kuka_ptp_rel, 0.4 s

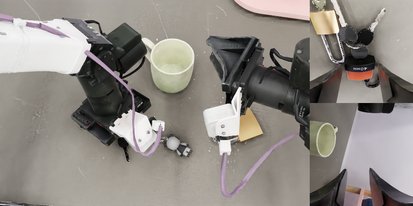R joints 30 66 23 28 -34 -99, 279 -70 191, 41 88 -22, 11 20 97, 39. L joints -40 101 57 -45 14 87, 218 118 18, -16 -19 -97, -80 60 1, 63. Camera -114 -10 728, 48 5 -88, 8 -100 -1

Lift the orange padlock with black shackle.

R: GRIP(39.1)
L: PTP_REL {A1 -0.05, A2 -0.03, A3 -0.02, A4 0.13, A5 -0.02, A6 -0.55}
L: GRIP(22.2)
